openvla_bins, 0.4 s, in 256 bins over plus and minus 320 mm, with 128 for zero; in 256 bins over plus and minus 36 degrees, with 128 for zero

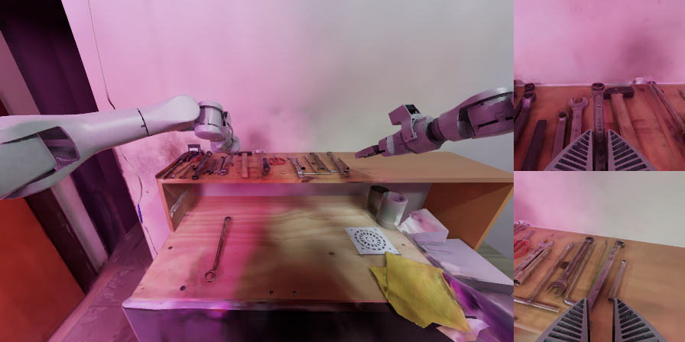R 386 -58 687, -21 17 96, 97 -11 23, 27. L -106 -81 812, 5 15 99, 100 1 -5, 14. Base. Camera 611, -1 -91 -41

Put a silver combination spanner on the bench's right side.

128 128 128 128 128 128 58 190 131 104 147 163 157 0 128 128 128
